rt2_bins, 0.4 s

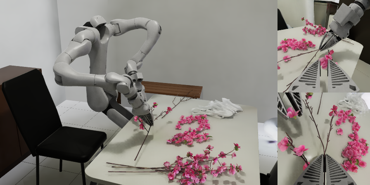R 464 -277 82, 31 45 -84, 94 -4 33, 5. L 371 -177 141, 49 -69 -52, -76 -64 13, 23. Camera 908 -1736 831, -32 88 -34, 94 34 0

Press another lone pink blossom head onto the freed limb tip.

0 129 129 128 128 128 128 247 118 132 120 121 120 121 215
